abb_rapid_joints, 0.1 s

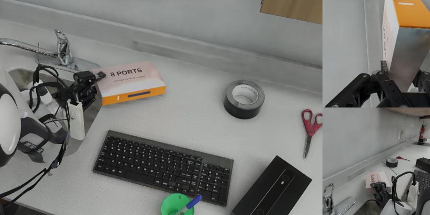R joints 16 20 9 -133 -125 115 67, 636 107 80, 90 -40 -19, -17 8 -98, 34. Camera 76 -250 808, 57 17 -80, 28 -96 0
MoveAbsJ [15.6,20.1,8.7,-133.0,-125.3,115.0,66.7], vmax, fine, tool0;
g_MoveTo 34.2;

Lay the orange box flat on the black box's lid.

MoveAbsJ [15.7,19.9,8.8,-133.3,-125.4,114.7,66.7], vmax, fine, tool0;
g_MoveTo 0.2;
